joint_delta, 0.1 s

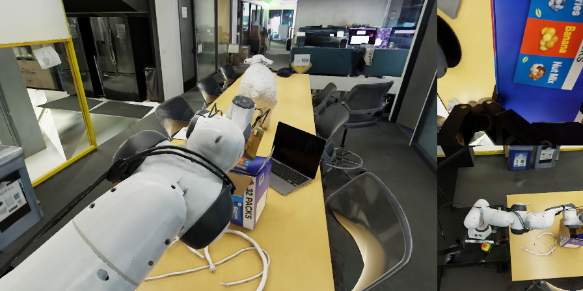R joints -27 66 42 -56 -22 136 -90, 879 -15 182, 40 28 -87, -92 9 -39, 80. Camera -7 -272 706, 85 27 -44, 30 -95 -1

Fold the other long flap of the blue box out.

R505517503528503486485485
